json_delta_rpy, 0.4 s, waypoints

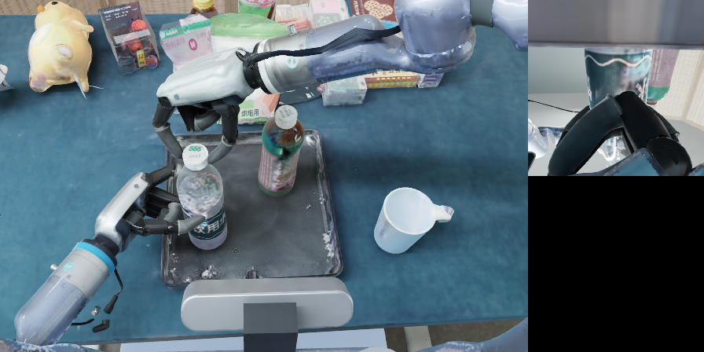R 296 72 229, -63 14 -76, 22 98 0, 30, tips -25 95 110, -50 124 133, -39 71 72, -53 67 67, -67 70 56. L 291 80 122, 9 -98 17, 100 8 -3, 54, tips 16 88 123, 36 135 146, 40 64 97, 48 68 75, 62 72 65. Camera -28 18 715, 52 -5 -85, -3 -100 4

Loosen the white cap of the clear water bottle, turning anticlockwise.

{"right": {"position": {"x": -0.4, "y": -0.6, "z": -0.9}, "rotation": {"roll": -0.2, "pitch": 0.0, "yaw": 14.9}, "grip": 0.00}, "left": {"position": {"x": 2.6, "y": 1.6, "z": -0.5}, "rotation": {"roll": 1.5, "pitch": -0.8, "yaw": -21.2}, "grip": 0.10, "thumb": {"thumb_x": 0.2, "thumb_y": -0.5, "thumb_z": 0.6}, "index": {"index_x": 0.0, "index_y": 0.1, "index_z": 0.0}}}
